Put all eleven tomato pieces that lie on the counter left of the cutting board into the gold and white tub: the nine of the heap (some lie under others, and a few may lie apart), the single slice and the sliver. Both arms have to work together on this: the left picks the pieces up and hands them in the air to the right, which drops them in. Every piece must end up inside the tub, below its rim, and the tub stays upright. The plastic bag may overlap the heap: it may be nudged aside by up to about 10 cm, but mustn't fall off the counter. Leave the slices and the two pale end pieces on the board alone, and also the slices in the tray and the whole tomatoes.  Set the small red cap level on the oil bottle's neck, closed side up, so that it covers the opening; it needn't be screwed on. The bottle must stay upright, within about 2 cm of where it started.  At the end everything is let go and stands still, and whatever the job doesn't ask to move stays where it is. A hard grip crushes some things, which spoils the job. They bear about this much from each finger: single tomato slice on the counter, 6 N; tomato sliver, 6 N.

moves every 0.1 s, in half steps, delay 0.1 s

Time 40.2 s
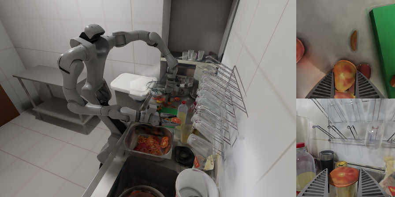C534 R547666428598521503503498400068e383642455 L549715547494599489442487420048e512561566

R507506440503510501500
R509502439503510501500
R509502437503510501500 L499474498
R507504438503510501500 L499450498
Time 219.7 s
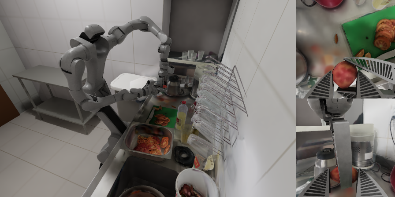C534 R535666543575520563564503423062e391642460 L535665539505600496435500424054e492531590

hold
hold
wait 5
L500500500500500500515
L500500500500500500515
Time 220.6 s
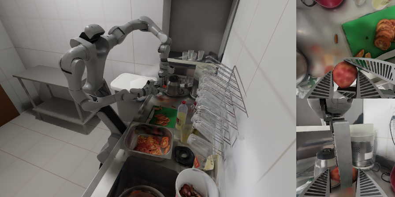C534 R535666543575520563564503423060e390642460 L535665539505600496435500424058e492531590

L500500500500500500508
hold
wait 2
L500476500
L500452500
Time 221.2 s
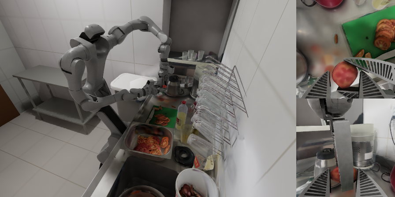C534 R535666543575520563564503423060e390642460 L535664539505600496435500424068e492530590

R503500473500504500500 L503460503
R506500447500508500500 L505478509
R507502433501510502500 L502488510
R505504434501510502500 L503490509
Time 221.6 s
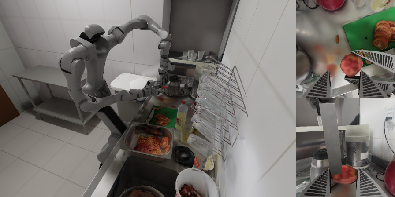C534 R536665536577519561561503421060e388642459 L535658540505600496435500424068e489528591

R505508434499512503500 L506490511
R503508433499512503500 L507490512
R503508433499510503500 L508492510e493486498
R503508433499510503500 L510494509e496484495
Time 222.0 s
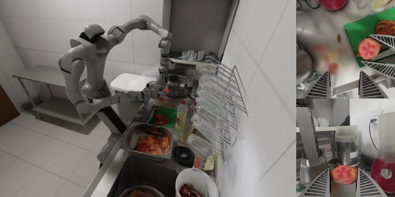C534 R537665523582519554555503416060e385643456 L535657542504600496435500424068e489528592

R503508435501512502500 L527512498
R503508435501512502500 L535534491500498500500
R505504434501510502500 L532552488
R505500434501510502500 L529558487501498502500
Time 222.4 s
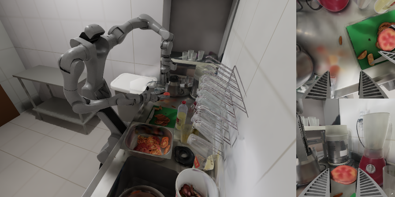C534 R539666509586520547548503412060e381642454 L540660542504600496435500424068e492527588

R503504435501510502500 L527560486
R503508435499512503500 L527558486503498501500
R505506434498512501500 L527558486
R505506434501510502500 L525558482501498502500
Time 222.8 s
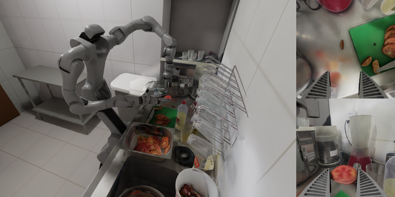C534 R540665496589521541541502409060e379642453 L547671539504600497436500423068e500531579

R505504434501510502500 L526560484
R504502437500512500500 L529560485501498502500
R503504435501512502500 L527558486
R505500434501510502500 L527558488503498501500
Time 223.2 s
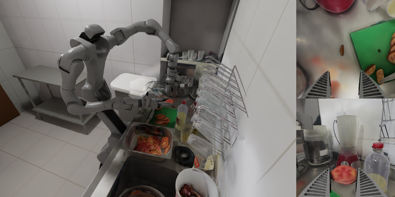C534 R541666483592521533534502406060e378642451 L552682536503600497438499422068e507537570

R505502434500510500500 L527560486
R503506435500512500500 L526560484
R502504461501508502500 L515538490
R503504467501506502500 L514532491
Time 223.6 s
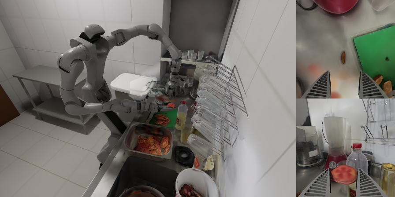C534 R543666470594521526527502404060e377642450 L557692534502600498438500421068e512545561

R504504458501506502500 L519534489501500502500e512540476
R504504458501506502500 L517536489e512542474
R502504476 L498530505
R501504480500504500500 L499518503
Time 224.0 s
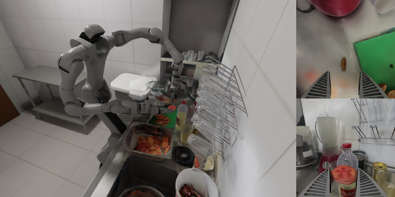C534 R544666463595521523523502403060e377642450 L561698531501600498438500421068e514551556

R500504477 L506514498
R502504476501504502500 L507512495
R502504482 L507510495
R501504485 L505508496
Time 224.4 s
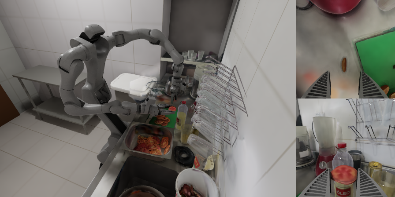C534 R544666460595521521521502402060e377642449 L561701531501600499438500421068e514553554

R501502485500502500500 L505508496
R501504487 L506508493
R501502485500504500500 L508508493
R501502485 L507506495
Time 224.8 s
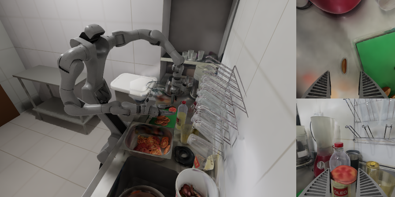C534 R544666457596522520520502402060e377642449 L562702531501600499438500421068e514554553

R501500491 L505504496
R502500495 L505502496
R501500497 L505500496
R501500497 L505500496
R500500496 L505500496
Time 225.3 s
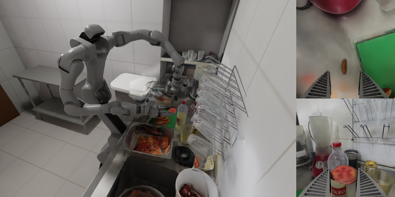C534 R544666456596522519519502402060e377642449 L562703531501600499438500421068e515555552

R500500496
hold
hold
hold
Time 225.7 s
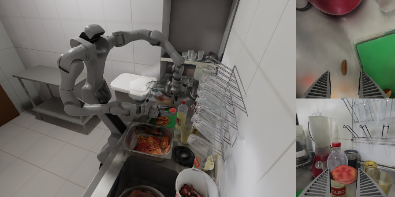C534 R544666456596522519519502402060e377642449 L562703531501600499438500421068e515555552

R503500473500504500500 L500518500500500500460
R506500447500508500500 L501534502500504500460
R507500438500510500500 L498540505501504502471
R507498438500510500500 L495538504501504502495
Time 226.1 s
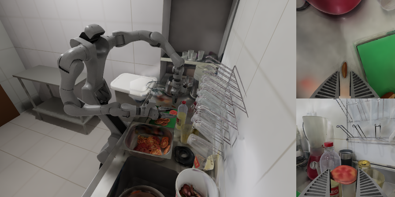C534 R545667449596522515515502401060e378643448 L563706531501600498437499422023e515558551

R508498435500512500500 L496536506
R508500435498512501500 L497532503
R506502442498510501500 L497526503
R505504451501508502500 L497520503
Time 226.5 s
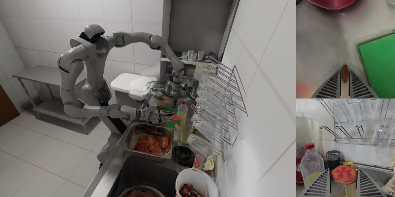C534 R546666436597521507507501400060e379643447 L563713531501600498436499423019e515563548

R504504460501506502500 L499514503
R502504478 L499508503
R502504482501504502500 L498506501
R502504478 L498504501
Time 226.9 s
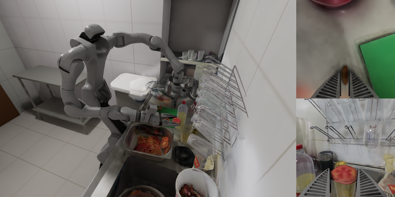C534 R547666429598522503503502400060e380643447 L563715531500600499436499423019e515565547

R502502478500504500500 L499504503
R503504484 L501504502
R501500487
R502498489498502501500 L500502500
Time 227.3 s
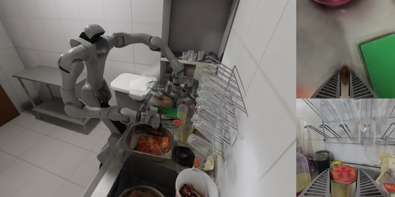C534 R547667425598522501501502400060e381643446 L563716531500600499436499423019e515566547

R502498489 L500502500
R502498489 L498502501e499504509
R502500489500502500500 L500502500e499502509
R502502495 L493506511
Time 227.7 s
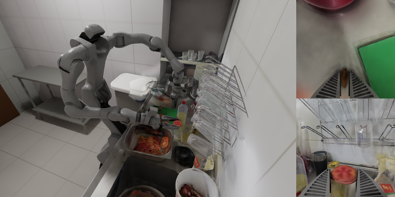C534 R547666423598522500500501400060e382643446 L563716530501600498436499423019e515566547

L498502505
hold
hold
hold
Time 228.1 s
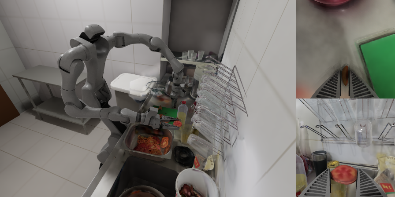C534 R547667422598522500499502400060e382643446 L563716531500600499436499423019e515566547

hold
hold
hold
R501500474498504501500 L501500502500500500493
R504500447498508501500 L501500502500500500493
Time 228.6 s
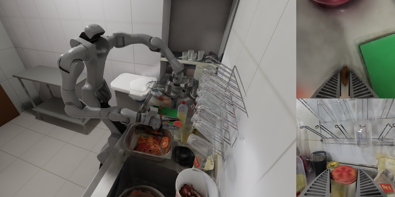C534 R548667421598522499499501400060e382644446 L563717531500600499436499423017e515567547

R506502436501510502500
R506504436501510502500
R505504438499510503500
R505504438498512501500
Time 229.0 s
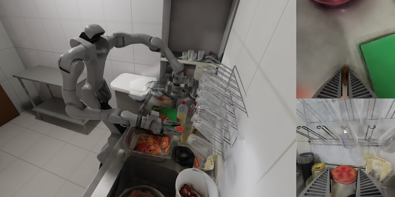C534 R549666408597522492491501400060e385644444 L563717531501600499436499423013e515566548

R507504438500512500500 L499476498
R507502438500510500500 L499452498
R509498437500510500500 L497438499
R508498435500510500500 L490434497499502498500
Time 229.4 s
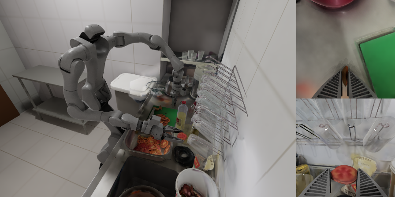C534 R550667395596523484483500401060e389644442 L562711532500600499436500424013e515562551

R506500447500508500500 L475434503499504498500
R505502456498508501500 L465432504498506501500
R506500457498508501500 L462434506498508501500
R505498456500506500500 L463434505497508499500e476458569
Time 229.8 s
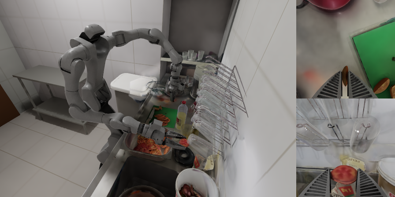C534 R551667384595523477477500403060e393644440 L557699533501600499433500426013e513551560

R505498456500506500500 L462434508497508499500e473464570
R506500459500506500500 L460438513500508500500
R506500459498508501500 L461438510500508500500
R506498457498508501500 L462436508498508501500
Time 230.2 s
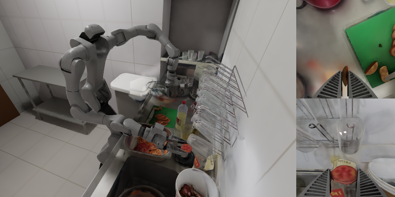C534 R552667374593523473472500404060e397644438 L549686536501600499428500430013e507543572

R506498457500506500500 L460436506498508501500
R504500454500506500500 L460436508499508498500
R505498451498508501500 L460436506499508498500
R506496459498506501500 L465446502498508501500
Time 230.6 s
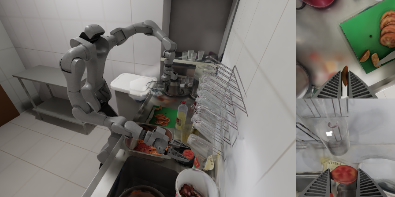C534 R553668365592523468467500406060e401644436 L541674538501600500424500435013e501537582

R505496451498508501500 L470454500498506501500
R506500440498510501500 L471460502498504501500
R507498433498510501500 L482476498e484470504
R507496433497510499500 L492490496e493470488
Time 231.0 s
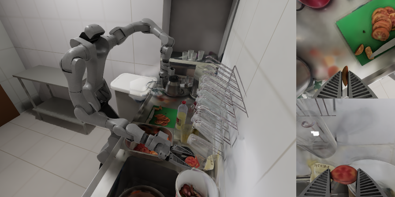C534 R554668354589524462461500408060e406643434 L534667540500600500422500438013e496533587

R507494433497510499500 L510488486
R507496433498512501500 L504494488
R507494433498512501500 L499498492
R507494433498510501500 L500498494e499480485
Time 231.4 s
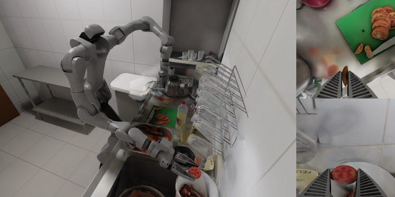C534 R555668341586524455453500412060e413641430 L535665540500600499422500438013e495530586

R507494440498508501500 L500498496e499476481
R506492447497508499500 L507492491
R504494471497504499521
R503496490496502501521 L494504502
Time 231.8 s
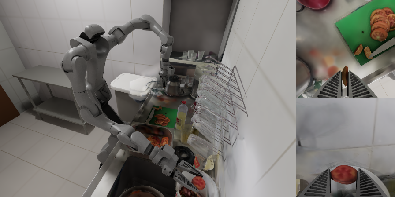C534 R556668330583523450448500414065e419639427 L535665539501600499421500438013e495528584

R499496498496500501511 L496502501
hold
hold
hold
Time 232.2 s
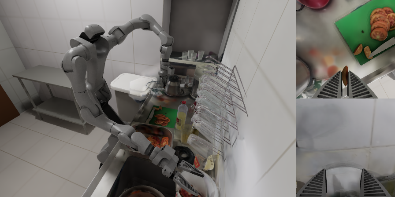C534 R556667329583523449447499415080e419639426 L535665539501600499422500438013e495527584

hold
R477498517
R452496533
R440508535
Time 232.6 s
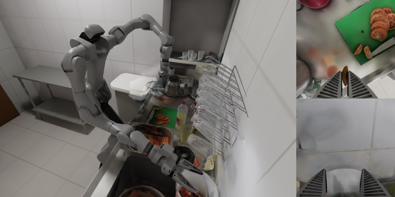C534 R554665331583521449448498414080e416640428 L535665539500600499422500438013e495527584

R457512522 Le500488489
R466510517 Le500486489
R468506516 L506496498
R468508516
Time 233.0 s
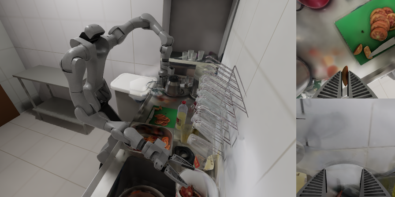C534 R546665336583522449448497414080e407643432 L535665539501600499422500438013e495526583

R473508512 L497502503
R478508508
R481508507
R483508506
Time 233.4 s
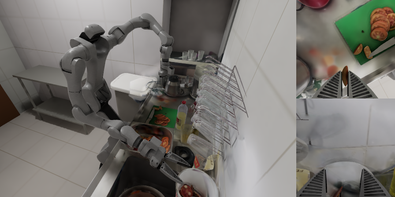C534 R542665339583522449449497414080e402644434 L535665539500600499422500438013e495526583

R484508504
R486506503
R486506503
R486506503
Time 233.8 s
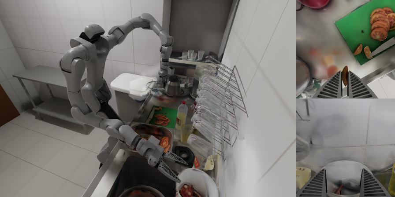C534 R540664340583522449449497414080e400644435 L535665539500600499422499438013e495526582

R490508502
R496508500
R497506497
R497506497
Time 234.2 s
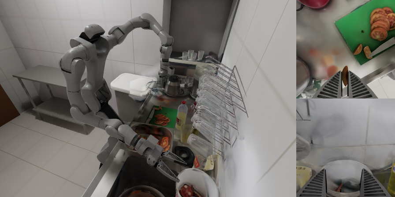C534 R539665341583522449448498414080e399644436 L534665539500600499422499438013e495526582

R497506497
R497506497
R497504499
hold
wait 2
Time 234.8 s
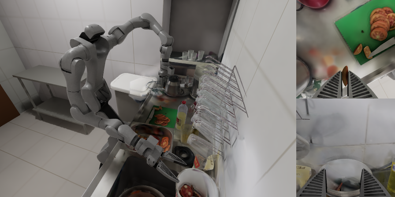C534 R538665341583523449448498415080e399644436 L534665539500600499422499438013e495526582

hold
R508500516500496500500e498500501
R531500565498486501500e491500505
R558504639495470504500e481502511
R570506700493458505500e470502516
R566510757491448503500e460502519
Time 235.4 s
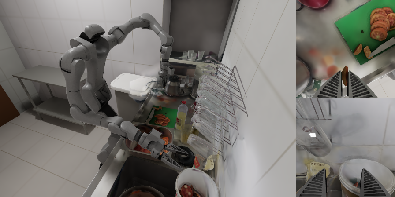C534 R546666361589523461461496408080e396644438 L534665539500600499422499438013e495526582

R547514805491440503500e453500522
R518512841494436502500e444498523
R481508861498432501500e439496520
R475502708497460499500e463496509
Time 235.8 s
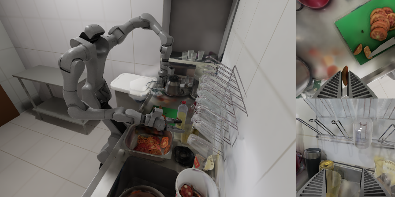C534 R553669428597524503505492400080e387644442 L534665539500600499422499438013e495526582

R452500704499462498500e461494510
R416492796504446499500e448490515
R435492699504462499500e464494511
R425486666503466497500e466492506
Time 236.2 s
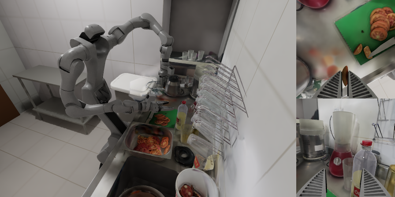C534 R541669478591524534537495407080e378643445 L534665539500600499422499438013e495526582

R389476723506456498500e456488508
R373470722508456499500e454486509
R400474655506468498500e466490506
R437484589504482499500e480494503
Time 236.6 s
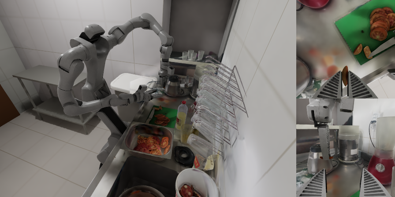C534 R520664518578521559561498420080e371641447 L534665539500600499422499438013e495526582

R475490535501492497500e489496500
R492494507
R497498503
hold
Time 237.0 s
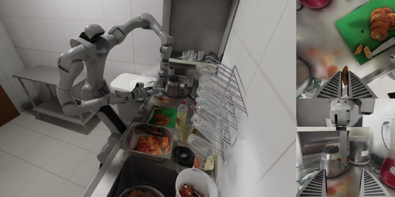C534 R514663526575520564565499424080e368640447 L534665539500600499422499438013e495526582

hold
hold
hold
hold
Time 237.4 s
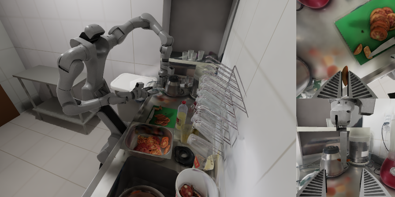C534 R514662526575519564565499424080e369640447 L534665539500600499422499438013e495526582

R516502515500500500479
R533504531501500502479
R547502534501502502492
R549504533
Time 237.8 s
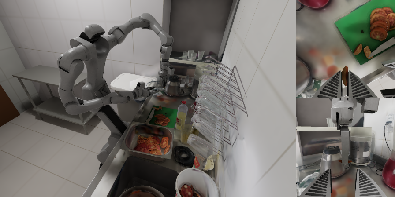C534 R517663530574520564565499424057e372641450 L534665539500600499422499438013e495526582

R549506535
R547506534503502501500
R531500520
R526496518
